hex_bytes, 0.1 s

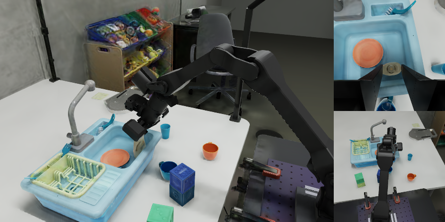R -94 507 734, -45 86 25, 49 0 87, 34. Camera 637, 0 50 87, 100 0 0

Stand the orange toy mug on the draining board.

80880C7CA80080080021F
